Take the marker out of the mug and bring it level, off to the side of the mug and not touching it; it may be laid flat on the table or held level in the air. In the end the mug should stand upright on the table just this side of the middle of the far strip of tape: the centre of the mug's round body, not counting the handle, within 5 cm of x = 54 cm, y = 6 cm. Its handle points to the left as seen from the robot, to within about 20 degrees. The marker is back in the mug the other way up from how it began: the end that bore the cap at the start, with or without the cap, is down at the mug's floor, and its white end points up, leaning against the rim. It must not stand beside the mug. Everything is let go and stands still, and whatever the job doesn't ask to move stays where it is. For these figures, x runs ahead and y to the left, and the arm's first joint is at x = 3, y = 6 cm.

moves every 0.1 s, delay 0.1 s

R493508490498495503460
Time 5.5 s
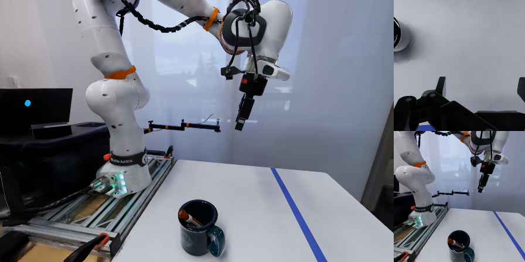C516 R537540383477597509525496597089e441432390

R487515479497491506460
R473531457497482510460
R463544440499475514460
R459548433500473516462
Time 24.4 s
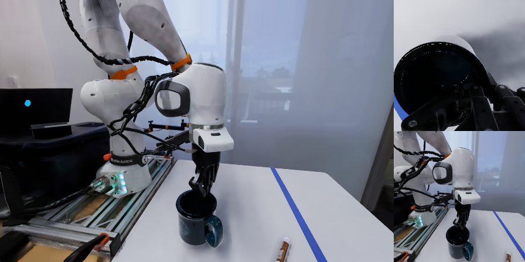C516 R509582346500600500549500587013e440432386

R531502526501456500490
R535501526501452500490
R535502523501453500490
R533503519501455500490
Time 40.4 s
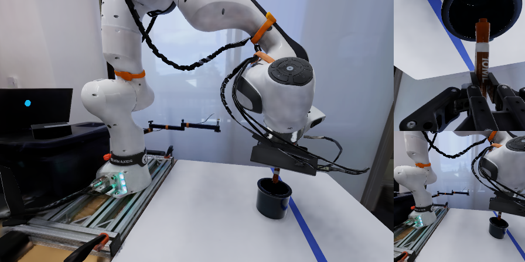C516 R572565373533577555415500552017e471438377

R498546491
R501546490
R503544490
R506538490
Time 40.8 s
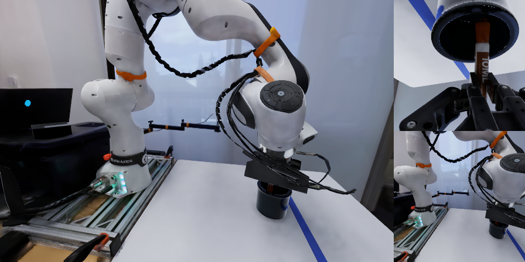C516 R569576372533576556414499552017e475441375

R508534490
R509528491
R509524492
R509518492
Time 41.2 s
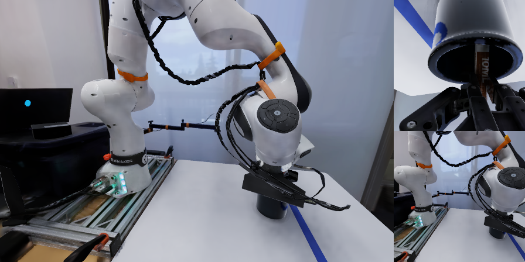C516 R568584371533576556414499552017e480444373

R508514493
R508512493
R508512493
R508511494
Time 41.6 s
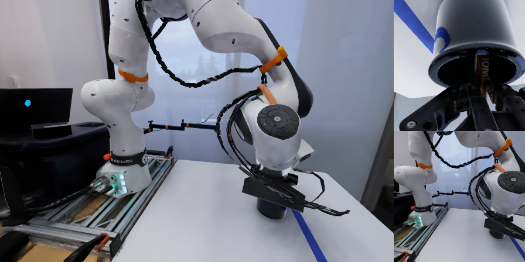C516 R568585371533576556414499552017e482445372

R507510494
R507509494497500500514
R507508494497500500512
R507508494497500500512
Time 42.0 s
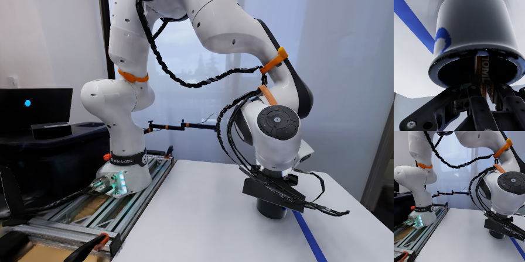C516 R569586371533576556414499551021e482445372

R506507495
R500496489
R493483483
R487457477
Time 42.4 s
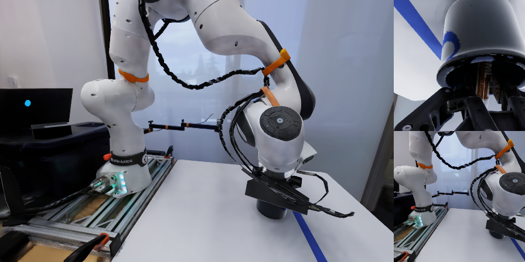C516 R570586369534577554415501552029e482445371

R481432473
R481429481
R481435490
R481457501503501503540
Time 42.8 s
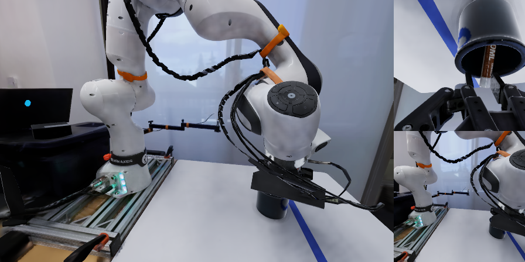C516 R570571359535577553414504552029e475441372

R481477507503500504540
R482490509503500505540
R483496507502500505540
R484496507502500504539
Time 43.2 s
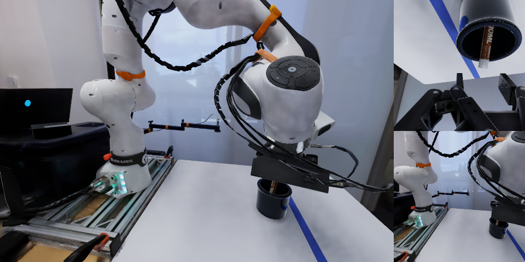C516 R569566359536577553415504552054e470439374

R486495506502500504530
R488493505502500503521
R492493503501500502512
R496495502
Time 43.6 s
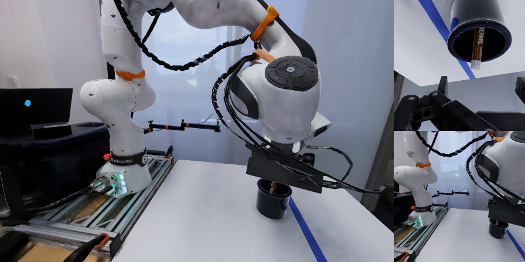C516 R566566361533577554415500552087e469438375

R499498502
hold
R501502501
R501502499
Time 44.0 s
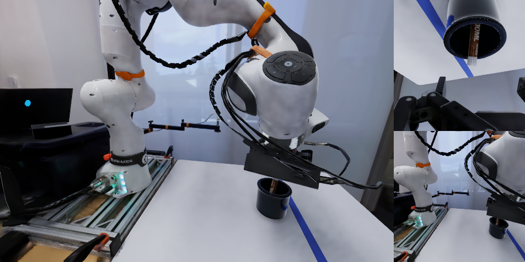C516 R565565362533577555415499552089e467437375

R501502498
R501502498
R501502499
R502502499
R502502499
R502502499
R502502499
R502502499
R502501499
R502501499
R502500499
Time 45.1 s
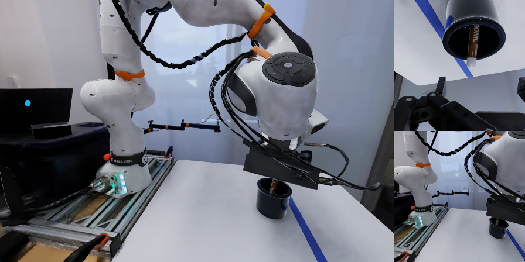C516 R565565361532577555415499552089e468437375

R502500499
R502500499
hold
hold
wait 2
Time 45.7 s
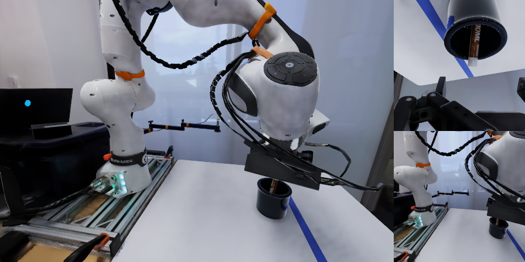C516 R565565361533577554415499552089e468438375

hold
hold
hold
hold
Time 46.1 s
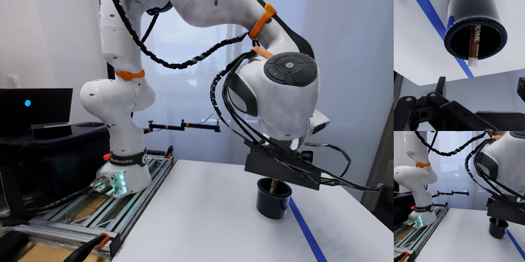C516 R565565361533577554415499552089e468438375

hold
hold
hold
hold
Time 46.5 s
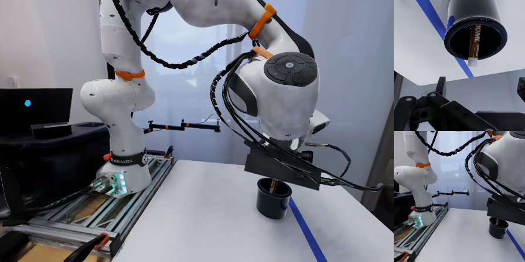C516 R565565361533577554415499552089e468438375

hold
hold
hold
hold
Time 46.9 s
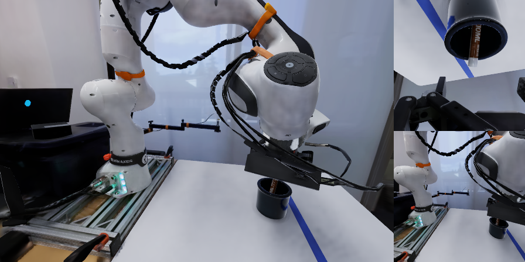C516 R565565361533577554415499552089e468438375

done
